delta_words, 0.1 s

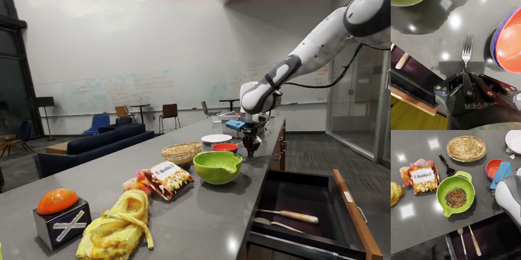R 246 313 880, 0 100 1, -26 -1 97, 5. Camera 341, -1 19 98, 100 8 0

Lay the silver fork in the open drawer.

R right 27 up 42 near 25 tipnear 1 ccw 3 close 5
